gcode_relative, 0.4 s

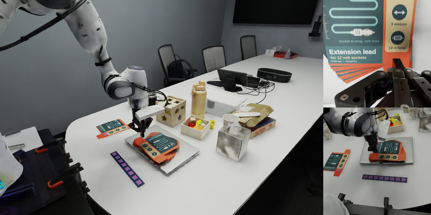R 552 20 88, 3 0 -100, -100 7 -3, 0. Camera 123 -661 629, 57 69 -44, 77 -64 -2

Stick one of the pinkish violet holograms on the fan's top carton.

G91 G1 X-58.4 Y25.7 Z-4.4 A0.3 B1.1 C1.0 S40.4
